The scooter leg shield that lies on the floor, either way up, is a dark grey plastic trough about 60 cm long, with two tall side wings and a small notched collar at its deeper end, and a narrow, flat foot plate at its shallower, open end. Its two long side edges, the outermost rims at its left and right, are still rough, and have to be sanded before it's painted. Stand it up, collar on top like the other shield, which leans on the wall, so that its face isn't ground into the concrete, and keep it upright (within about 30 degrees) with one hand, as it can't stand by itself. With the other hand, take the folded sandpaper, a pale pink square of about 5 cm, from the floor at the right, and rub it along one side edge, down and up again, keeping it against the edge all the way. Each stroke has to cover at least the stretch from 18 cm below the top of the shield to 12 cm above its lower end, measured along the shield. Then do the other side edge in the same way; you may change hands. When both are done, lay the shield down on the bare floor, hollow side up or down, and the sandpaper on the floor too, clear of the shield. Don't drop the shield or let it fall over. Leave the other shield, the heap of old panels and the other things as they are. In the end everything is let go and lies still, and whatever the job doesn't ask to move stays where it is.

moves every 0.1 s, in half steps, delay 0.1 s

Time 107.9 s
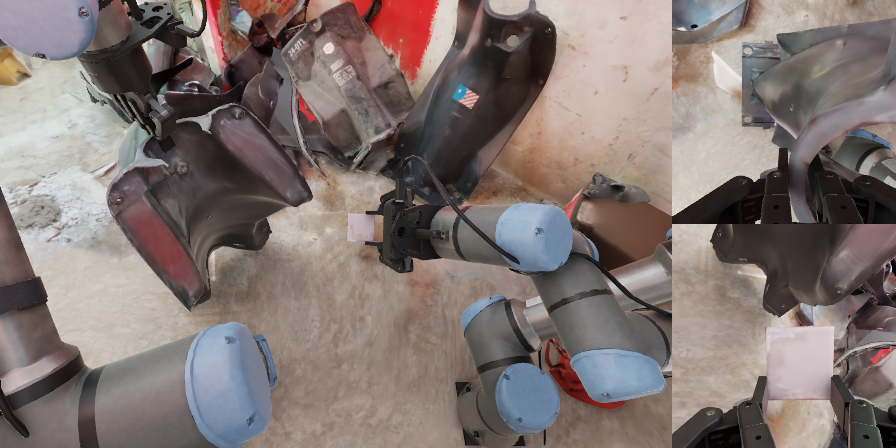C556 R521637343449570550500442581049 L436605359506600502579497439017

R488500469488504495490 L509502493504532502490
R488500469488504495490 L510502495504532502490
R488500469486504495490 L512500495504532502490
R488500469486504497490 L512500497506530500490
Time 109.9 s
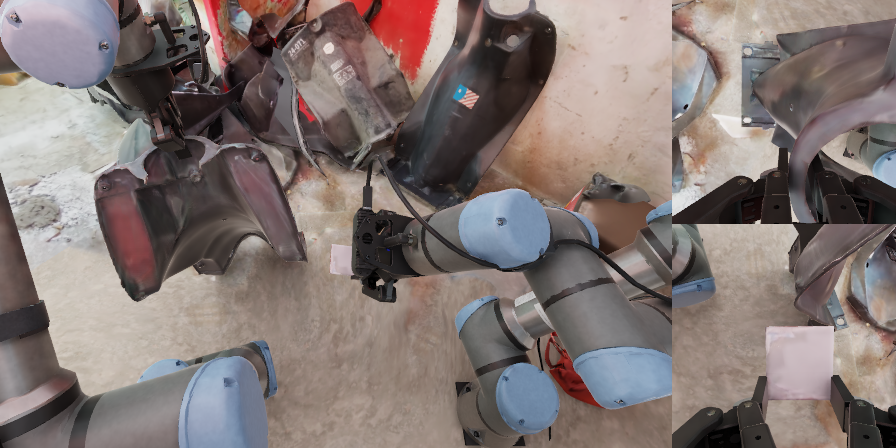C556 R515638326459585534504465593049 L444607358508600506528504404017

R496498494496500500490 L504498500
R496500496 L504500500502506500490
R496500494496502498490 L504498502502506500490
R496500496 L504498502504508500490
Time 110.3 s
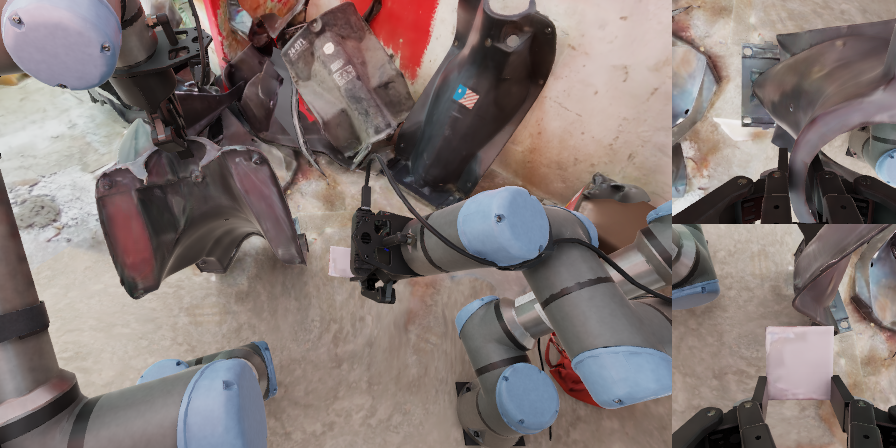C556 R514638325459585532504466594049 L445607358508600506525504403017

R496500494 L504498500502506500490
R496500496 L504498500502506498490
R496500494498502500490 L504498500502506498490
R496498496 L504498500502506500490
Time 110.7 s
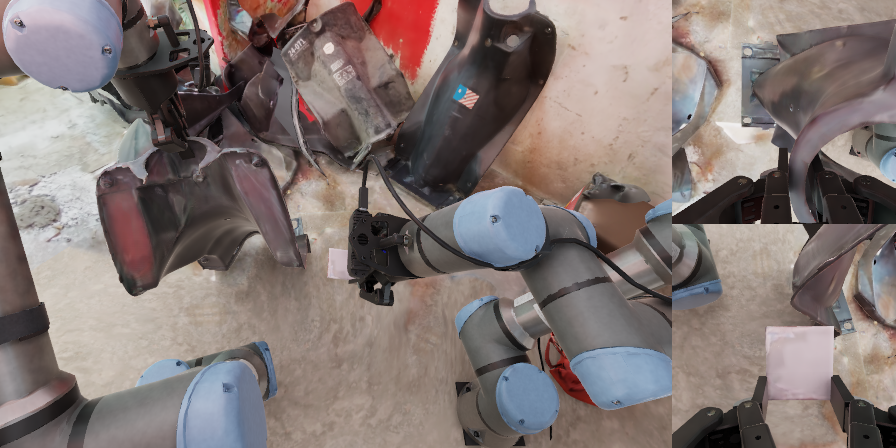C556 R514638324460586531504467594049 L445608358508599507521505402017

R494498494496502500490 L504498500502506500490
R496500496
R496500498
hold
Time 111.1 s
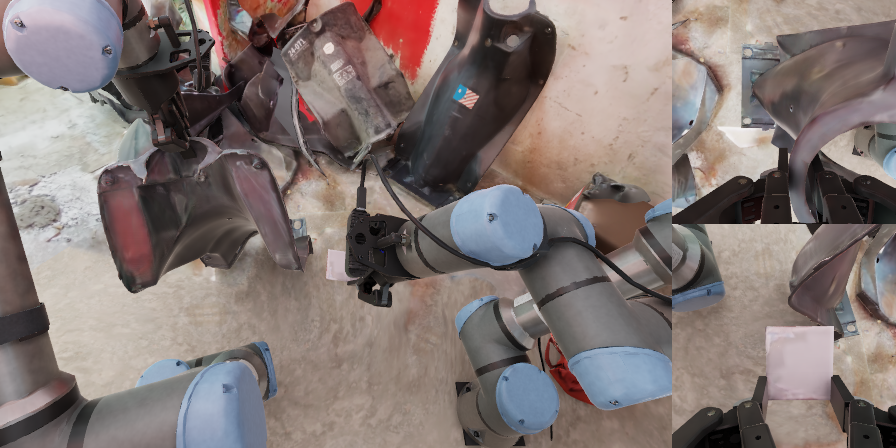C556 R513638323460587530505469595049 L446607358509599507518505402017

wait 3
R496500494496500498490 L508500505504508500490
R493500489494500498490 L513502507504514500490
R491500485492502497490 L517502507504518500490
R493500487494502498490 L516502505504514498490
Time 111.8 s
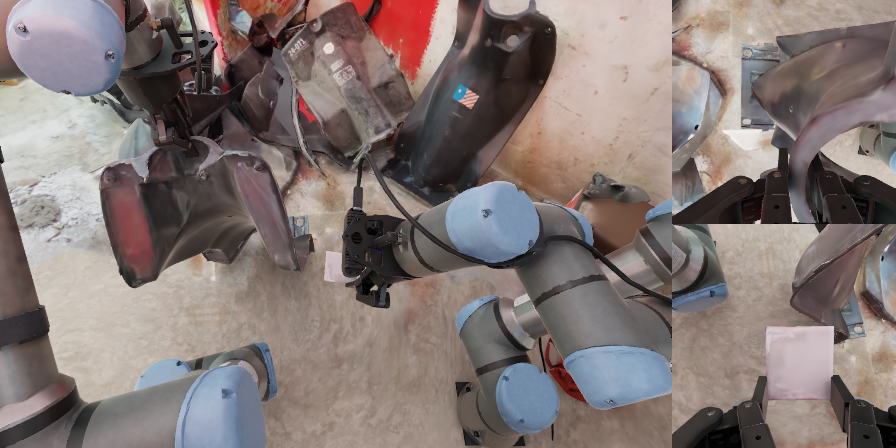C556 R513638322461588528505471596049 L447607359509599509513507401017

R493500487494502500490 L513502507504512498490
R495502490496502498490 L514504505504512498490
R494500494 L510502503502510500490
R496500494496502498490 L510502505502510500490
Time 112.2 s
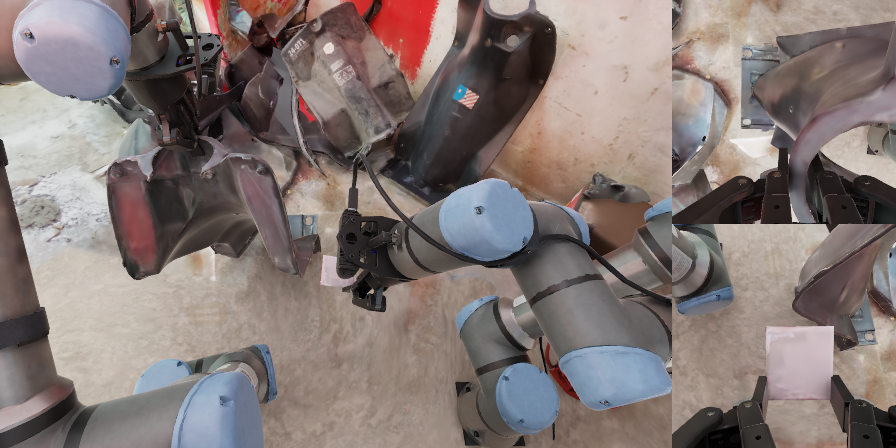C556 R511638320462589526506474596049 L449608360510599510506510401017

R494500494 L510500505502508500490
R494500494 L510500505502508500490
R494500494498500500490 L508502503502508498490
R496500496496500500490 L508502505500508498490
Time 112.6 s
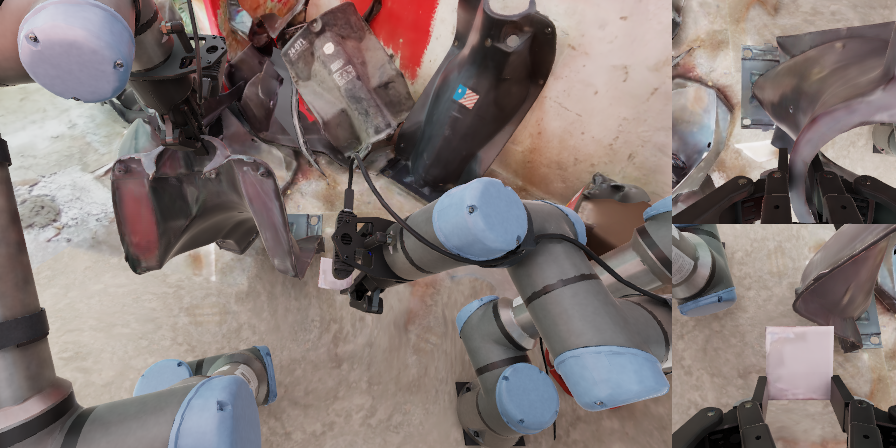C556 R511638318463589525506476597049 L451608360511599511501511401017

R496500494 L508502505500506498490
R496500496 L506500502500504500490
R496500496498502500490 L506500500502506500490
R498500498 L506500502502506500490
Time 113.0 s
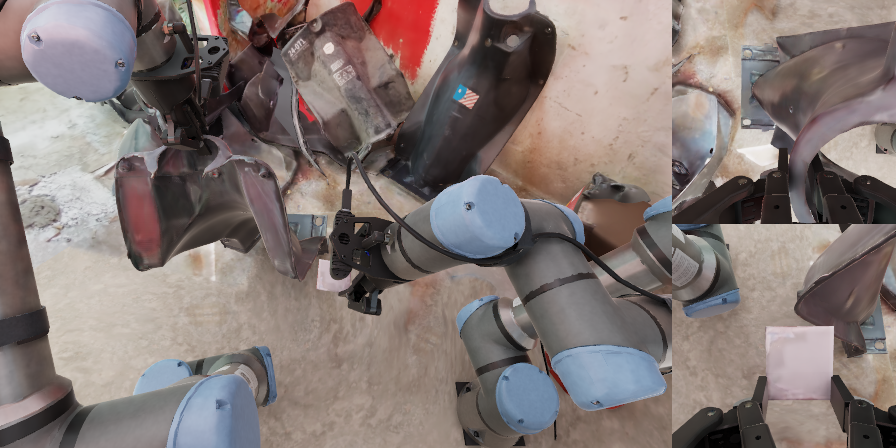C556 R510638318463590523506478597049 L452608361512599511497511401017

R496500496 L508500503502506500490
R496500496498500498490 L508500503
R496500496 L508502503502506500490
R498500496496500498490 L506502504
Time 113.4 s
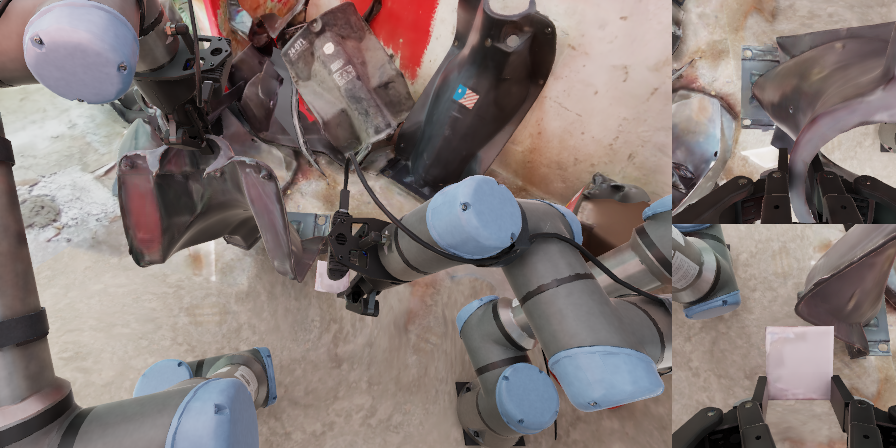C556 R509638317463590522507479597049 L453608361512599512494512401017

R498500496 L506502502502506500490
R496500496 L506500502500506500490
R496500496498502500490 L506500502502506498490
L504500502
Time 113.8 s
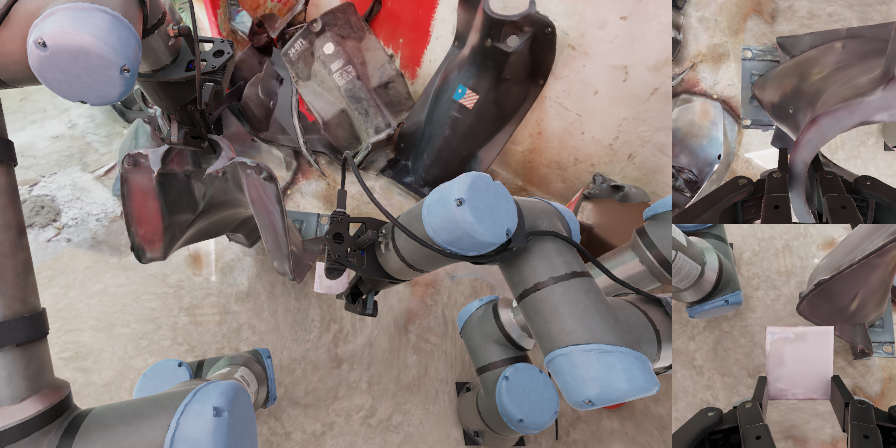C556 R509638316464591521507480598049 L454608362512598512491513401017

hold
hold
hold
R499504490 L497508492494502500490
R498508480 L493516483488502499490
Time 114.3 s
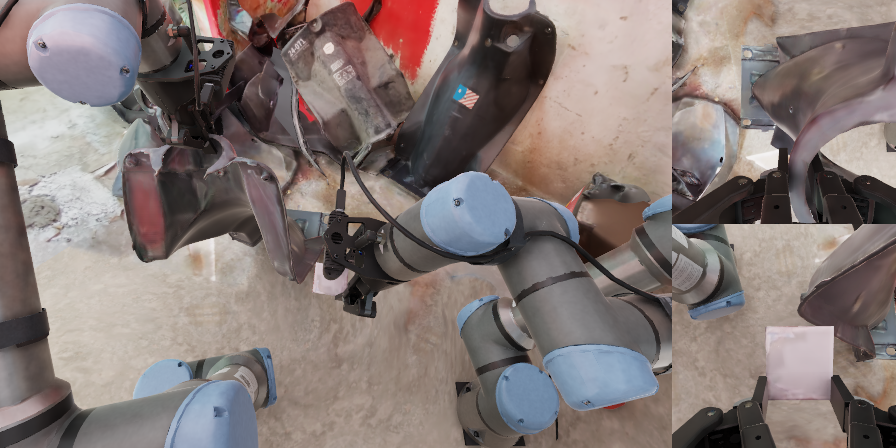C556 R509638316464591520508481598049 L454608362513598512490514401017

R496512476502500500490 L492522479484502499490
R498512478 L494514479492500499490
R498510480 L496508478
R498510480 L496506476
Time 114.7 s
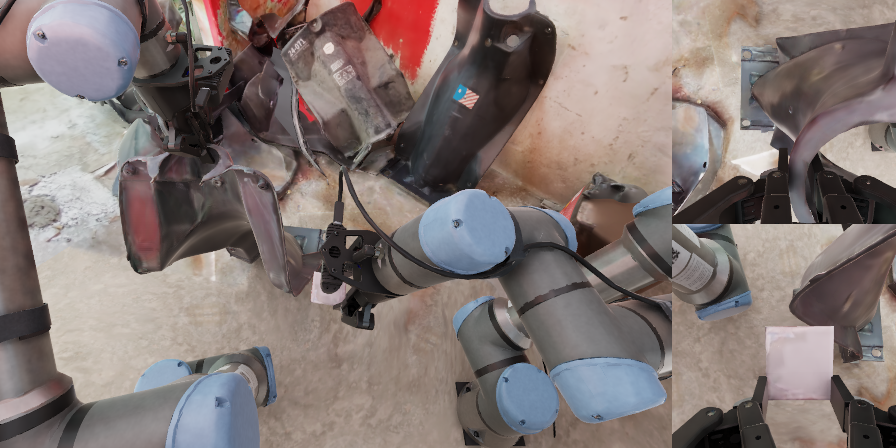C556 R508640312464591521508480598049 L453611358514599506489507401017

R497508482502498498490 L496504480
R499508484 L497504482
R499508486 L497504482
R499506488 L497504482
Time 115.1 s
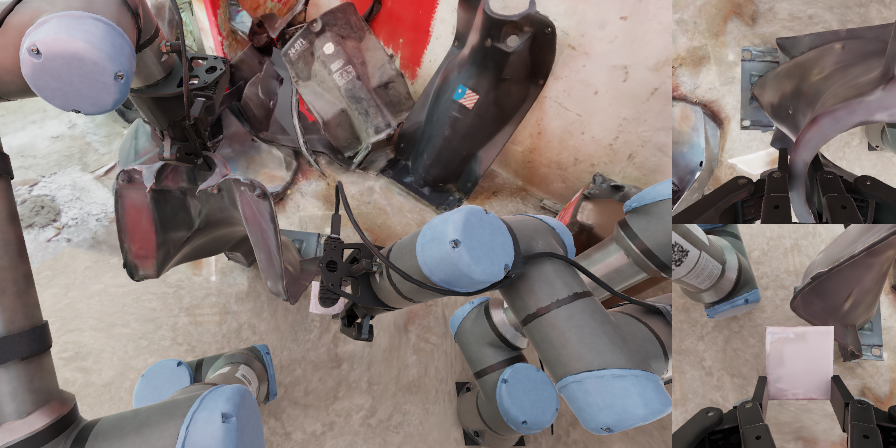C556 R507641309465591522507479598049 L452612355514599506489507401017

R499508488 L497504484
R499506490 L499502486
R499506490 L499504488
R501504492 L499502490
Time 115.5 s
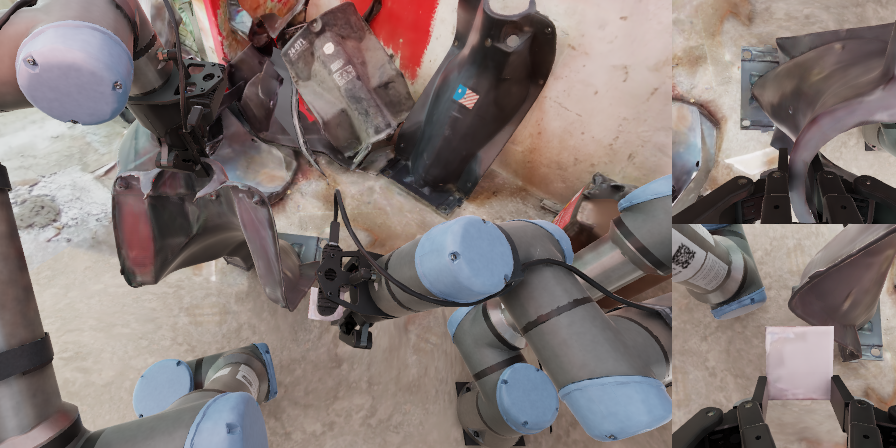C556 R507642306464591522507479598049 L452612352514599506489507401017

R501504492 L499502492
R500504494 L501502492
R498506494 L499502492
R500506494 L499502492
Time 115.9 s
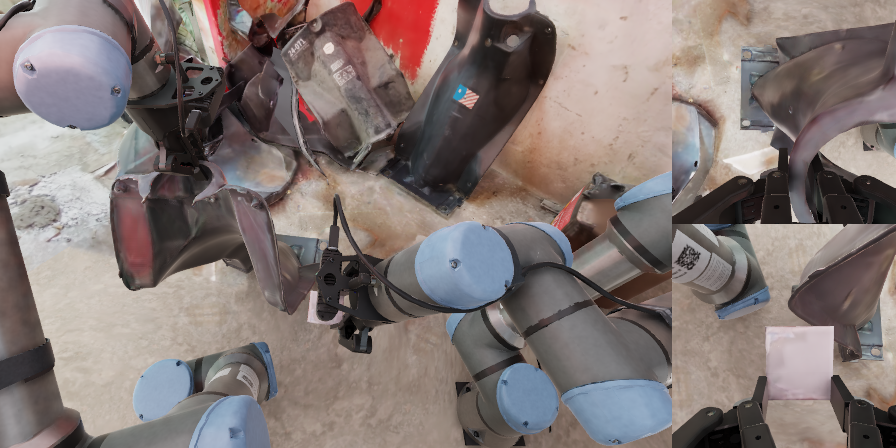C556 R507642305464591522507479598049 L451613351514599506489507401017

R500504494 L499502492
R500504496 L501502492
R500504496 L501502492
R500504496 L500502494
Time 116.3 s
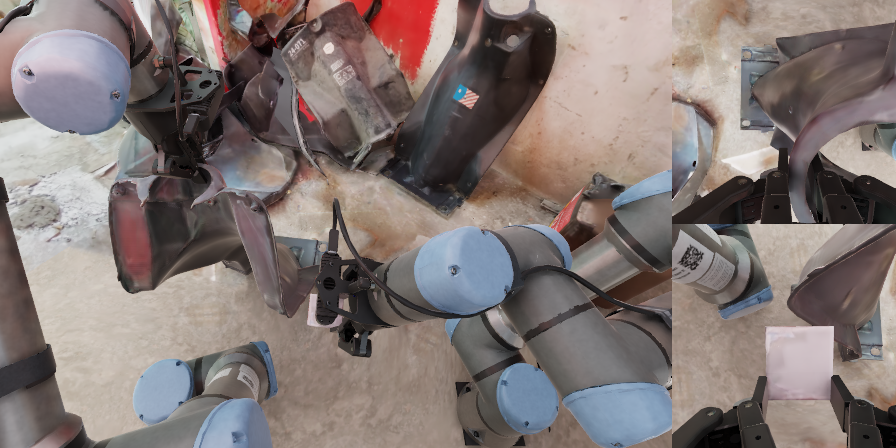C556 R507643304465591522507479598049 L451613350514599506489507401017

R498502494 L498502494
R500504496 L498502494
R500504496502500500490 L498502494
R500504496 L500502494
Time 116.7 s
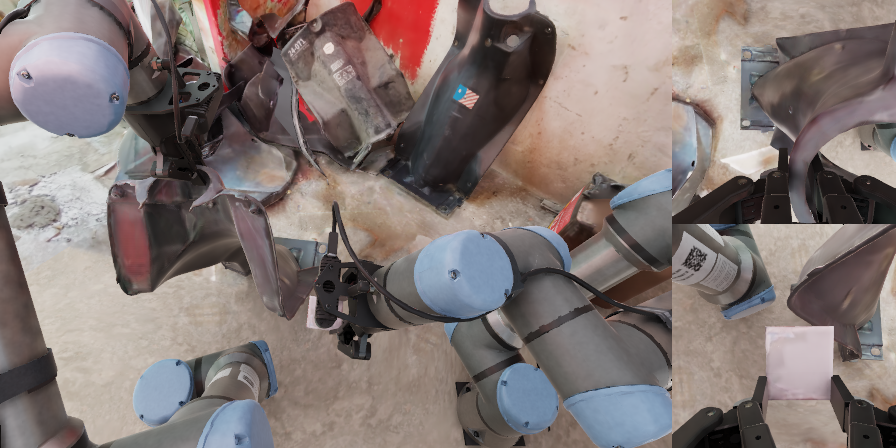C556 R506643303464591522507479598049 L451613349514599506489507401017

R500504496 L500502494
R500504496 L500502494
R500504496 L500502494
L500502496
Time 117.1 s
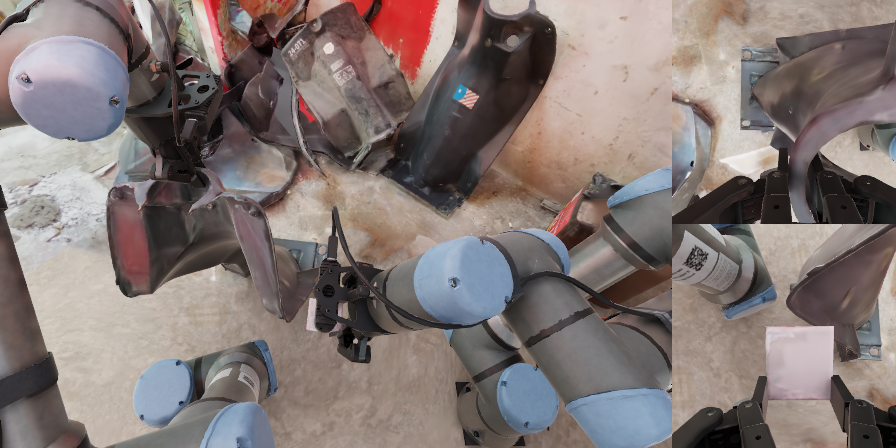C556 R506643302464591522507479597049 L451613348514599506489507401017

hold
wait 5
R498500498488510503490
R494498496477518506490
R493498493467526509490
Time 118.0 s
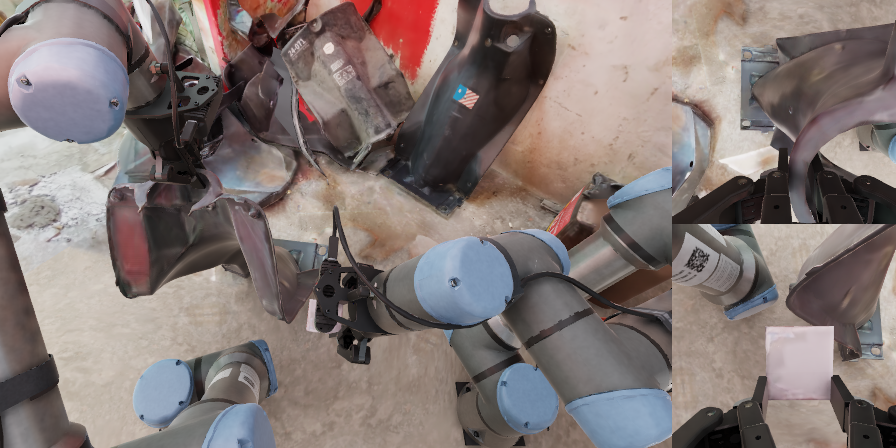C556 R506644302464591520510482598049 L451613347514599506489507401016

R493498493467526509490
R493500493467526509490
R493498493467526509490
R493500493467526509490
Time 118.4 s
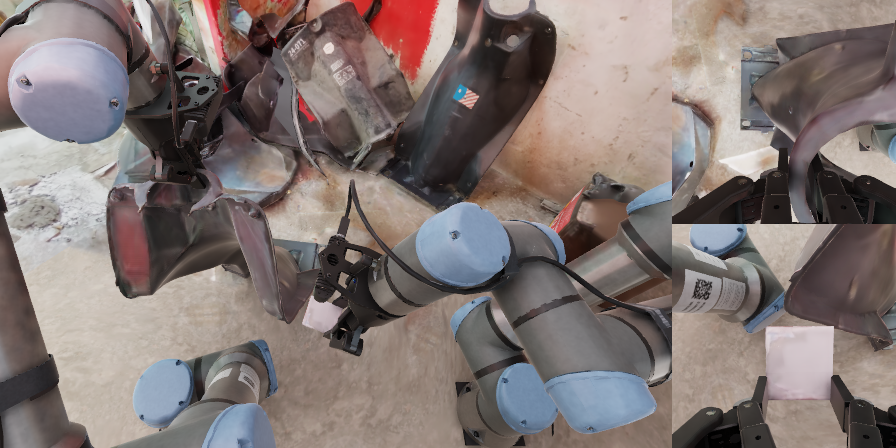C556 R505643301461592507526503597049 L451613347514599506489507401016

R493498493467526509490
R493498493467526509490
R493496493467526509490
R494496494467526509490
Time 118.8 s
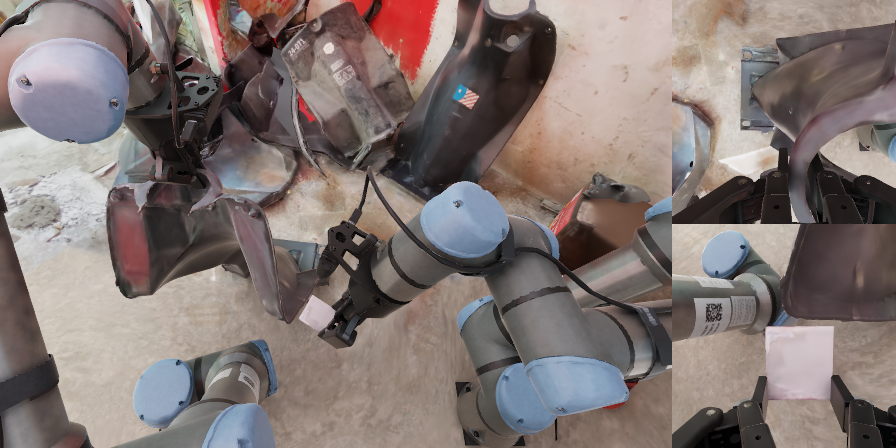C556 R504643300456590495540524588049 L451613347514599506489507401016

R493496493467526509490
R493496493467526511490
R492498495465526511490
R490498497467524509490
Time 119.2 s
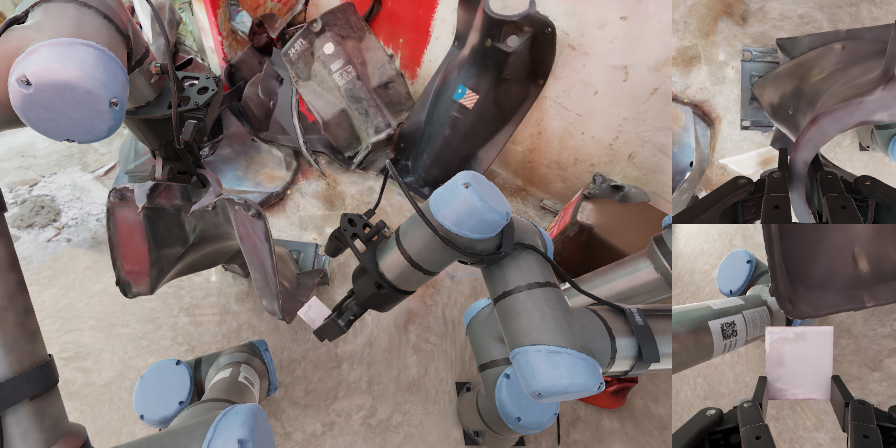C556 R503643298449584485552544573049 L451613347514599506489507401016

R486496499467524507490
R482496499467526507490
R482498499465526509490
R482498499465526509490
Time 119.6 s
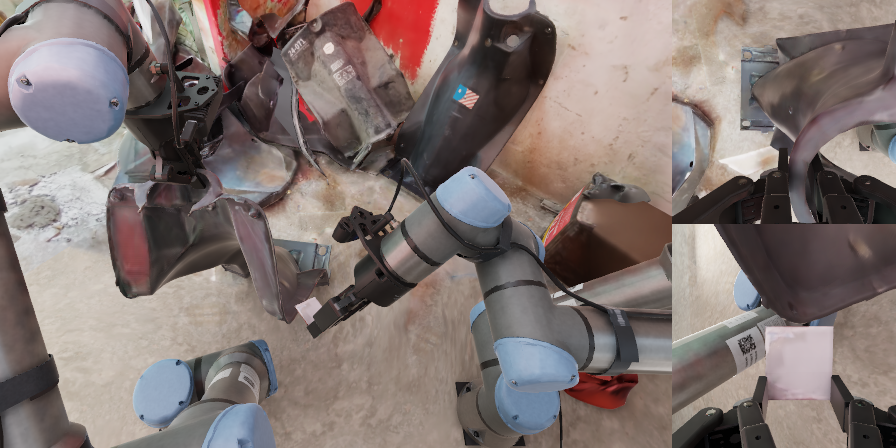C556 R500642298441577477559561554049 L451613347514599506489507401016

R480498498467526509490
R480498498467526507490
R482498499467526507490
R482498499467526507490
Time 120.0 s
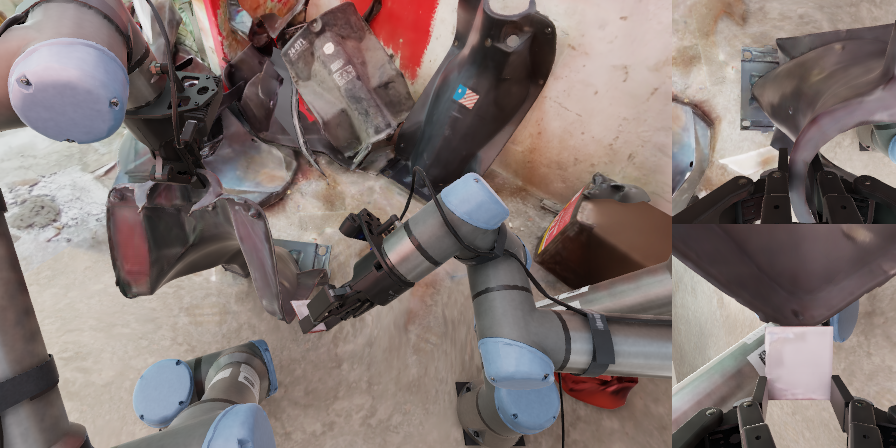C556 R497642298433568472562573530049 L451613347514599506489507401016

R482498499467526509490
R484502499477516508490
R486506501489508507490
R488508501498502506490
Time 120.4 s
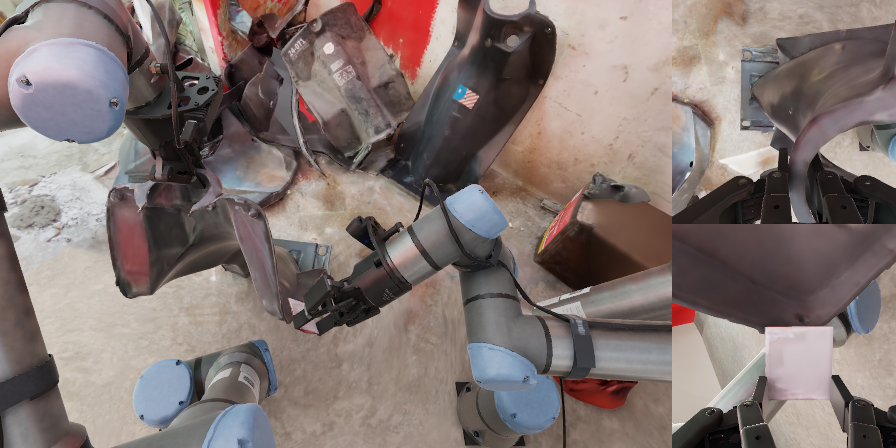C556 R494641297425560470560579508049 L451613347514599506489507401016

R488508501
R490506501498500504490
R492506501
R492506501498500504490
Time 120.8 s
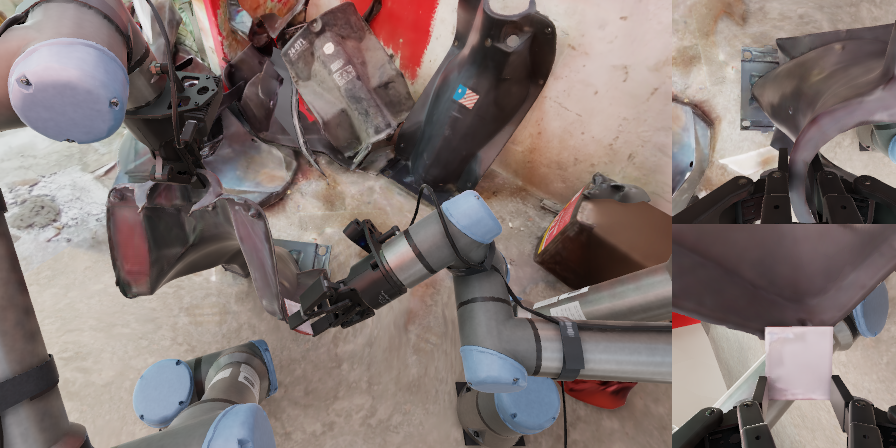C556 R492643297424557470558581507049 L451613347514599506489507401016

R494506500
R494504500498502504490
R494504500
R494504502
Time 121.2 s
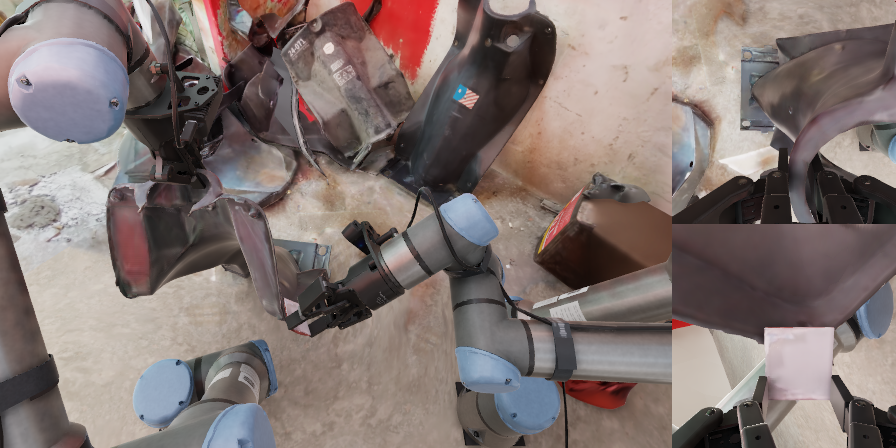C556 R491643297422555470557582506049 L451613347514599506489507401016

R494504502500500502490
R494504500
R494504500500500504490
R494504500
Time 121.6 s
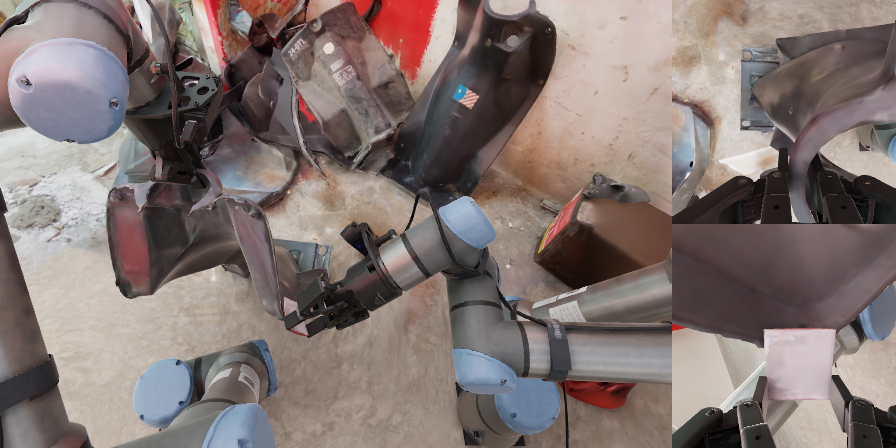C556 R490644298422554470555583505049 L451613347514599506489507401016

R496504502
R494502500498500502490
R494502500
R494504500498502504490
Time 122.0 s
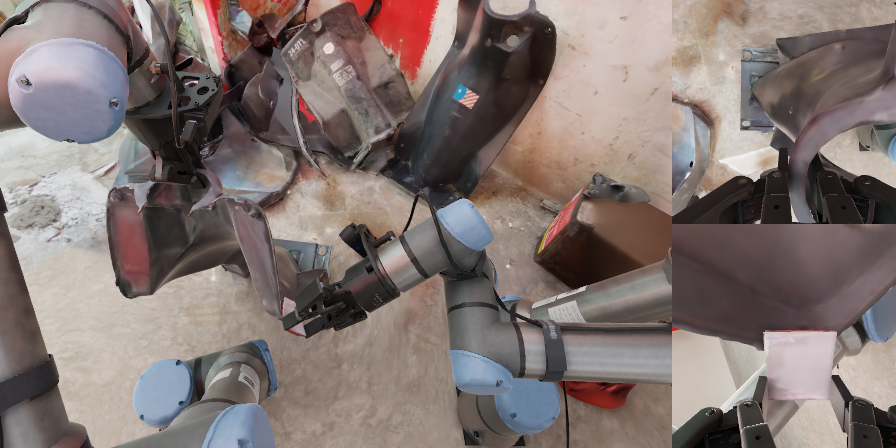C556 R489645297421553470554584505049 L451613347514599506489507401016

R496504502
hold
hold
hold
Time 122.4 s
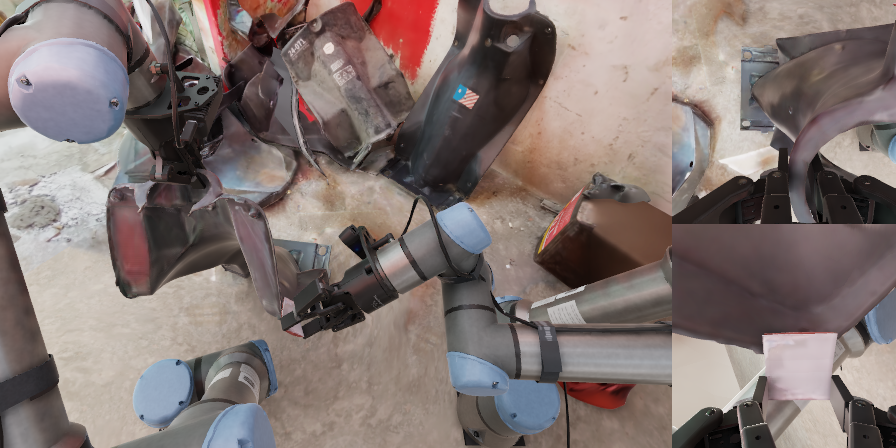C556 R489645298420552470553585504049 L451613347514599506489507401016

hold
R502510500508498501490
R502522500514496501490
R504534500520496502490
R502532500518498499490
R504532498520498500490
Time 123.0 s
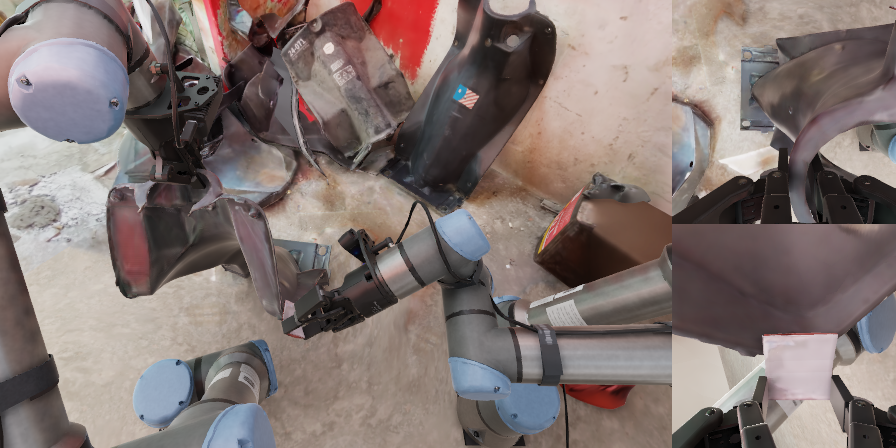C556 R489649298420554473553584512049 L451613347514599506489507401016

R504532498520496500490
R504534498520496502490
R502528500518496501490
R504528504520496502490
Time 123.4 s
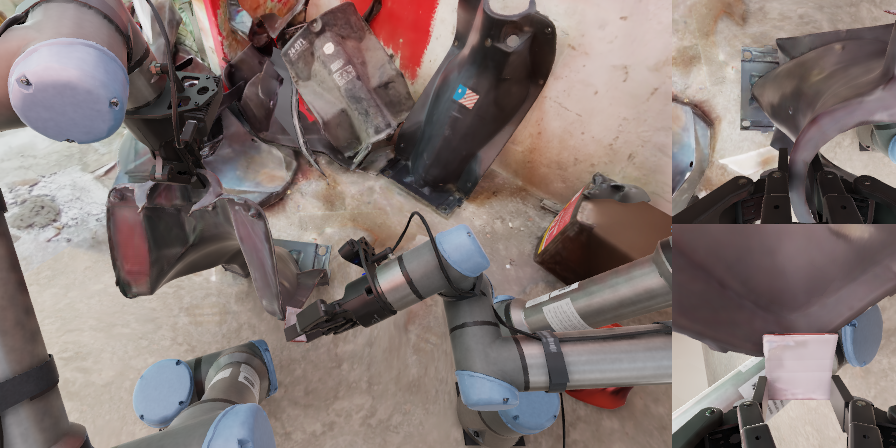C556 R490655298420557478552582523049 L451613347514599506489507401016

R505528510526494502490
R505526510524496502490
R505526510524494502490
R505528510524494502490
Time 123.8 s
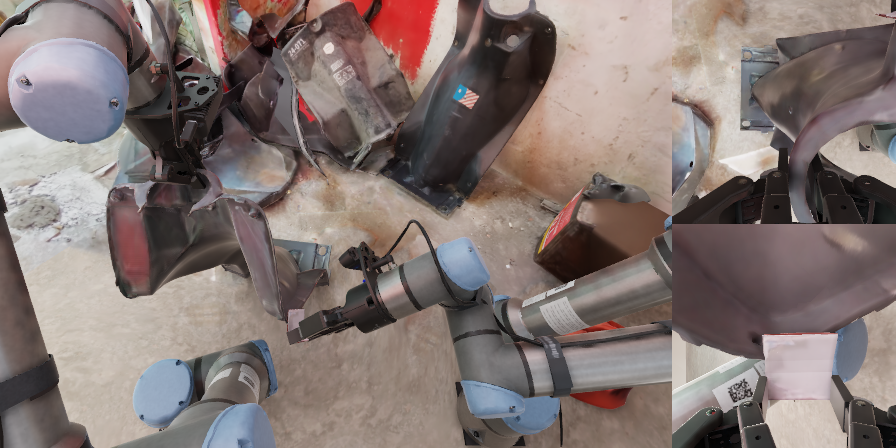C556 R490659299420558484550578536049 L451613347514599506489507401016

R505526510524494502490
R505522514520496502490
R507522519516496501490
R508526523516496501490
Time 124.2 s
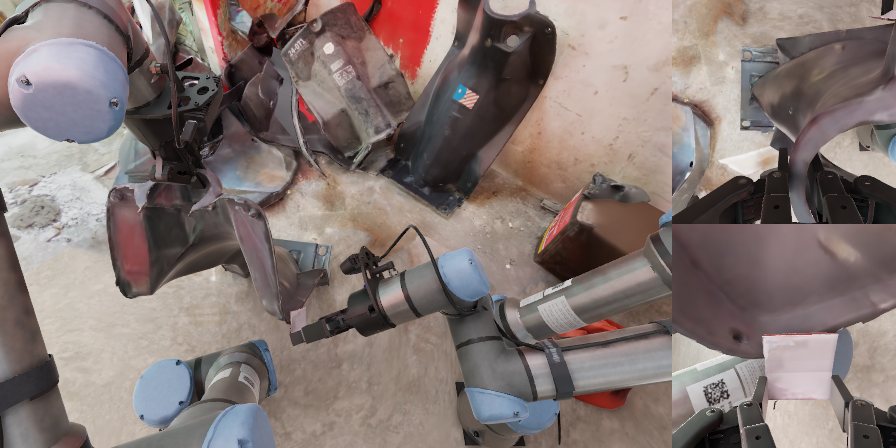C556 R491664301420559490548573548049 L451613347514599506489507401016

R506528523516496501490
R506524521514496501490
R506524523512496499490
R506524523508496499490
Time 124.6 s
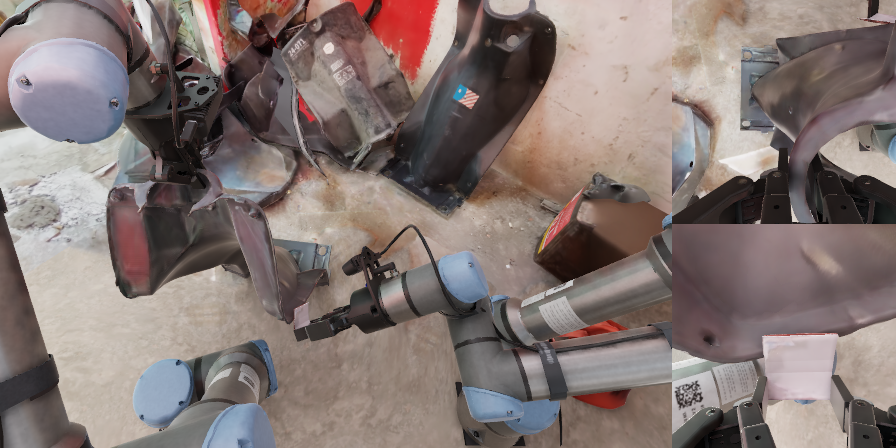C556 R492668305420559493546569556049 L451613347514599506489507401016

R506524525508498499490
R506524523508498501490
R508524523508498501490
R505520518
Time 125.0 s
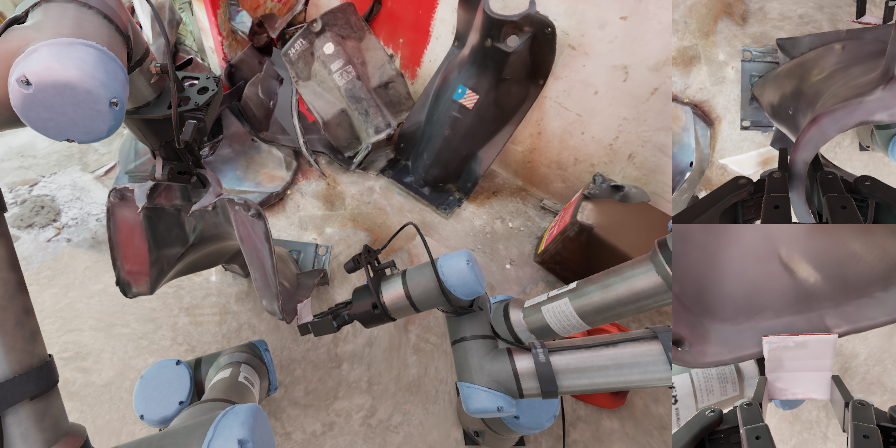C556 R493672309420560495545566560049 L451613347514599506489507401016

R505518518
R505518518502500500490
R508524525504500498490
R508524523
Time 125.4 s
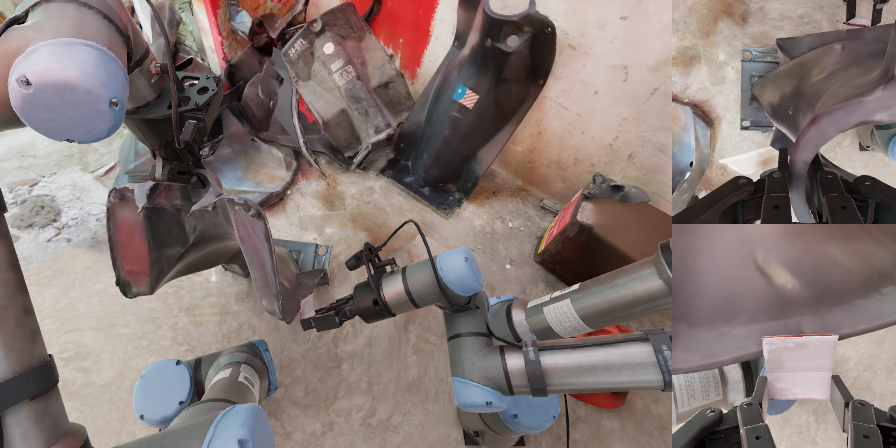C556 R494675313420560496545565562049 L451613347514599506489507401016

R508524525
R507518519
R507518519502500500490
R507520519
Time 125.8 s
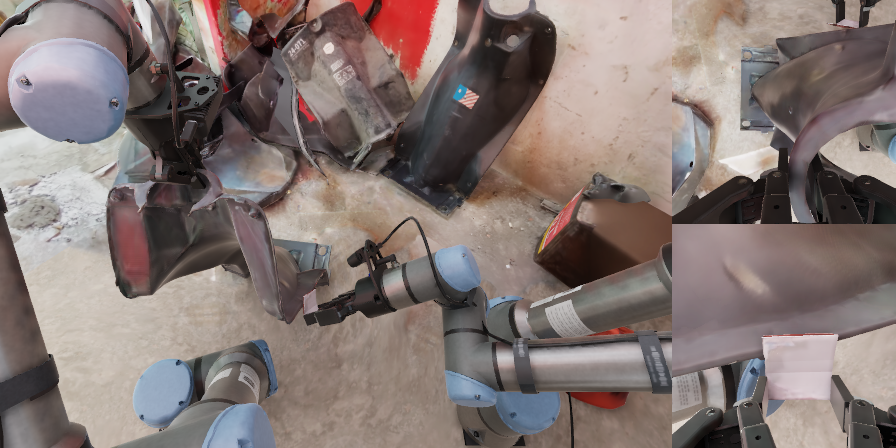C556 R495679317420560496545563563049 L451613347514599506489507401016

R508524525504500500490
R508524525
R508524525
R505520516
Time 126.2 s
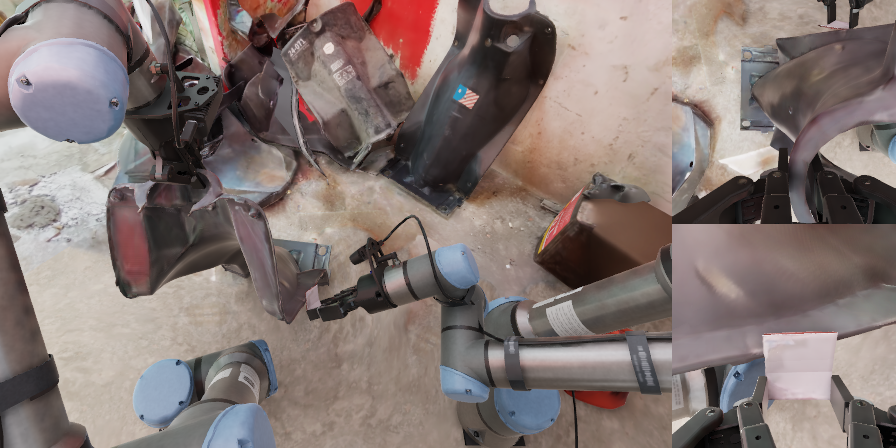C556 R497682321420560497545562564049 L451613347514599506489507401016

R505518518
R507518519
R508524525
R508524523
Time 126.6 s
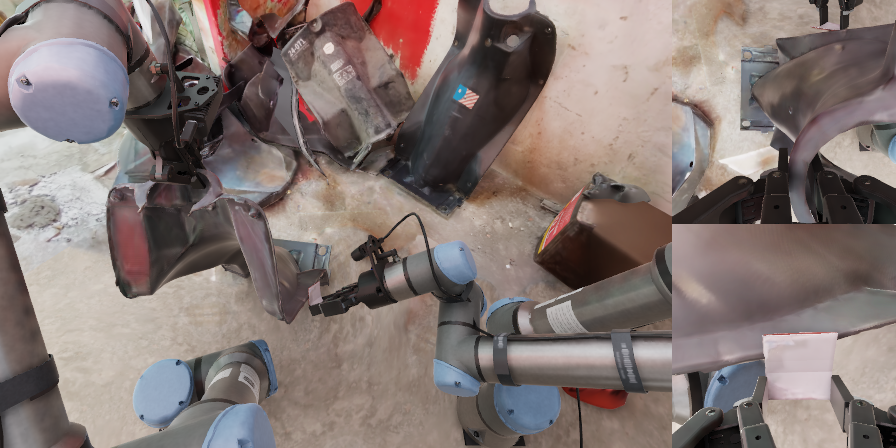C556 R498686325420560497545562564049 L451613347514599506489507401016

R506524525
R507518519
R507518519
R507518519
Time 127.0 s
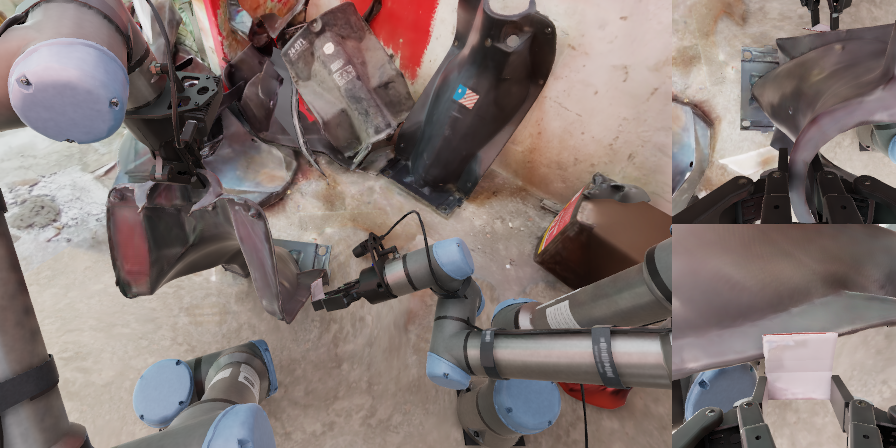C556 R499689328420560497545562564049 L451613347514599506489507401016

R508522525
R508522525
R508524525
R505518518
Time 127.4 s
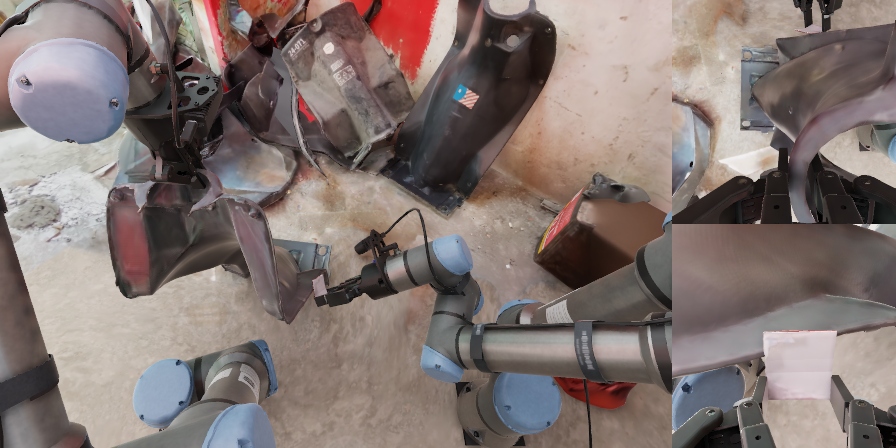C556 R500693333420560497545562564049 L451613347514599506489507401016

R505518516
R505518518498500500490
R506522525496500502490
R506520525494498502490
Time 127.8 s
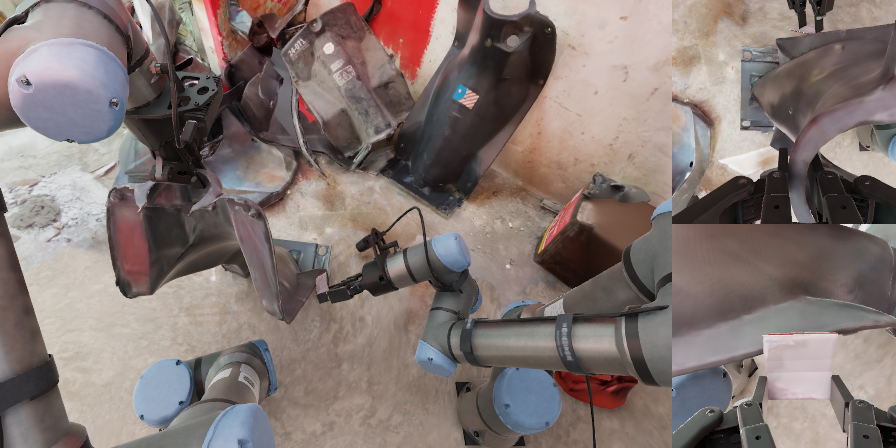C556 R501697336420560497545563563049 L451613347514599506489507401016

R506520525494498502490
R503516518
R503516518496500502490
R503516518496500504490
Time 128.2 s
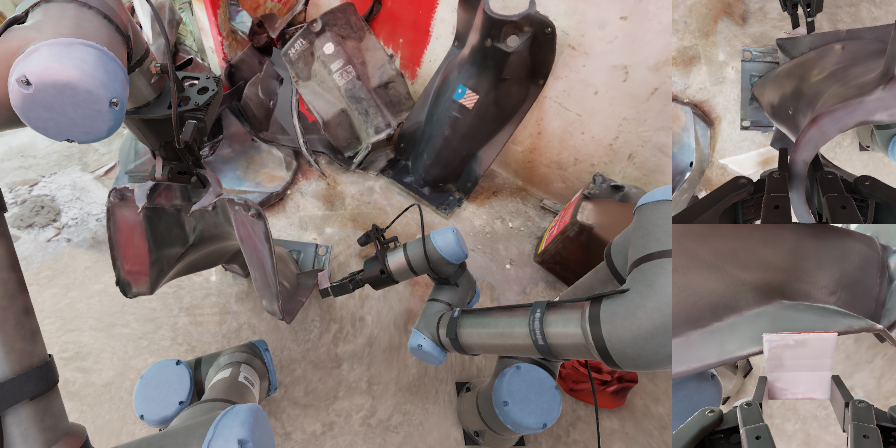C556 R502700340420560494544565562049 L451613347514599506489507401016

R506522525494500504490
R506522525494500504490
R506522525492500503490
R503516518494500502490
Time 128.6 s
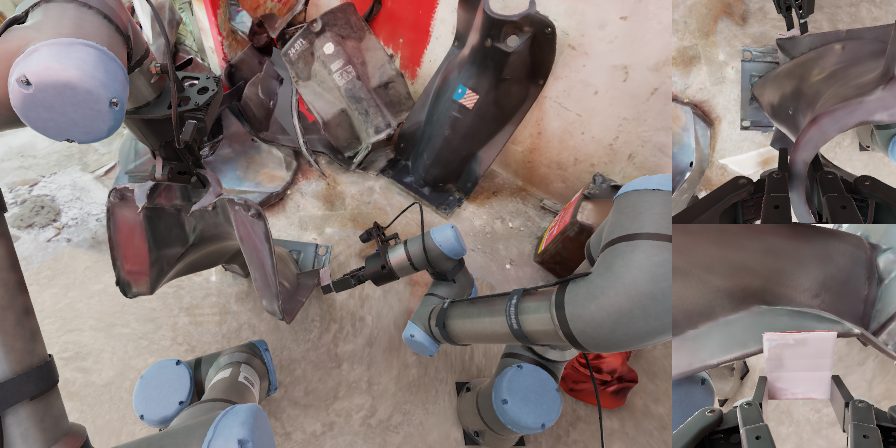C556 R503704344419558492543568559049 L451613347514599506489507401016

R503516518494498504490
R503516518494498504490
R504520520492498505490
R503518516492498505490
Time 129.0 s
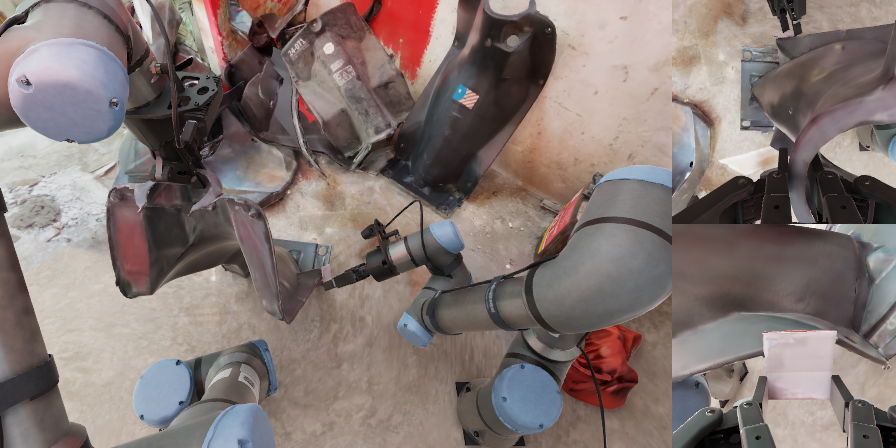C556 R504707347418555489541572556049 L451613347514599506489507401016

R503516516492498505490
R503514514492500505490
R503514512492498505490
R501514510491498507490
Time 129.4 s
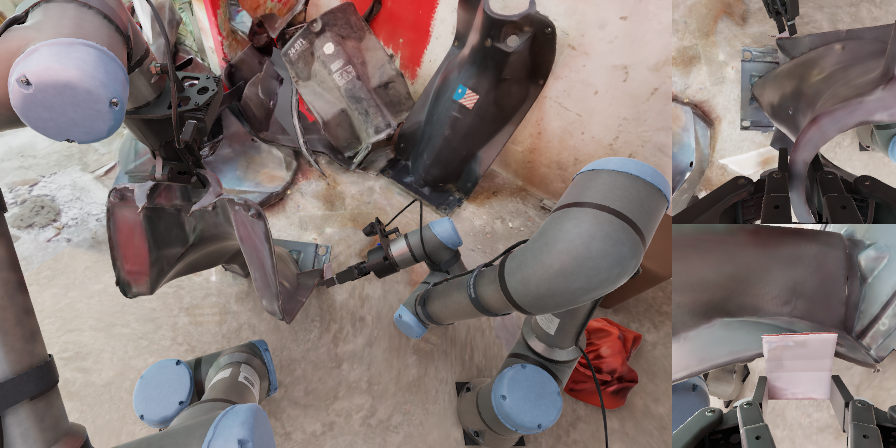C556 R504710350416552485538576553049 L451613347514599506489507401016

R501512510491496507490
R499510508493498507490
R500510506494498506490
R500510506494498506490
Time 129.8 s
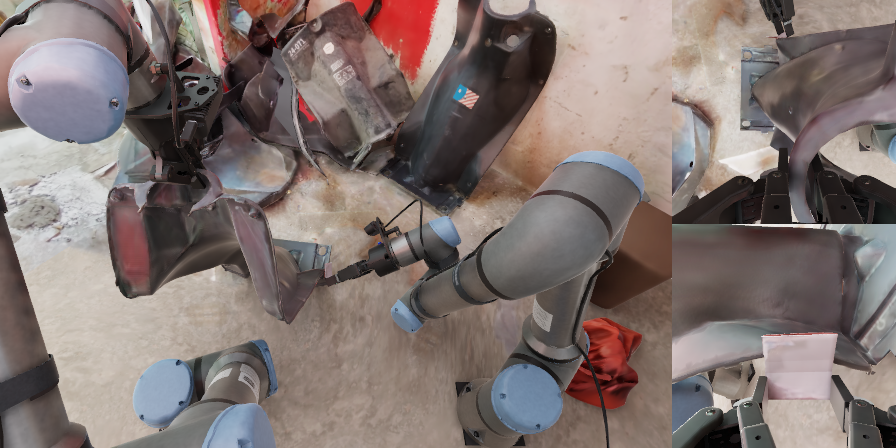C556 R504712351414548481534580550049 L451613347514599506489507401016

R502508506494498506490
R502506506496498504490
R500506500497496508490
R498504498497494510490
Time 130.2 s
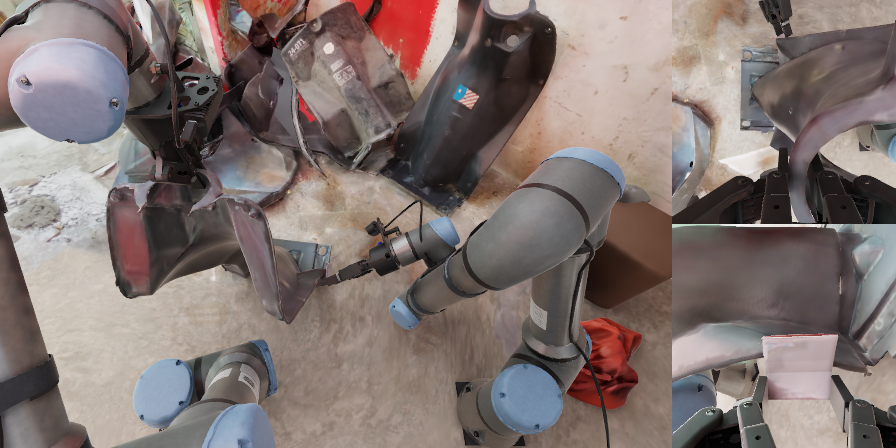C556 R505713352413544479530583547049 L451613347514599506489507401016

R498504494497494512490
R498504496497496510490
R498504496497496510490
R498504498499496510490
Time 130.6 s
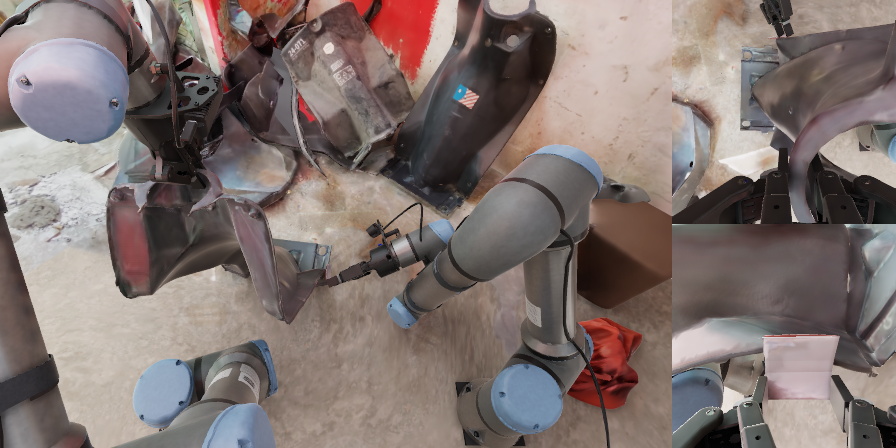C556 R504714351411538475523585547049 L451613347514599506489507401016

R498502498500496506490
R500504496500496506490
R500502496497496508490
R500504496497496510490
